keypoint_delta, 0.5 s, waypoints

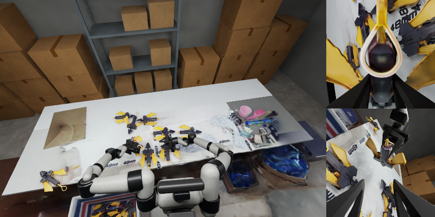R -38 1035 488, -98 18 -13, -22 -85 48, 43. L -240 1062 494, 51 70 50, -15 64 -75, 32. Camera 1234, -2 77 64, 100 2 0

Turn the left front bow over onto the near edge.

R433524507487441482509441505 L517517501555427535537440500
